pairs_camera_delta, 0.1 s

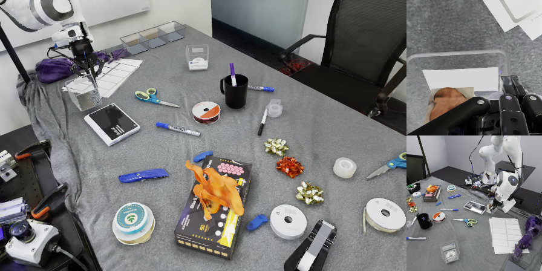R -409 -193 1054, 21 90 37, 88 -34 33, 3. Camera 624, -6 -73 -68

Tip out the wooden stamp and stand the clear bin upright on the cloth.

position x=+8 y=+7 z=+6 rotation rx=-10.1 ry=+5.7 rz=-4.6 grip=-3
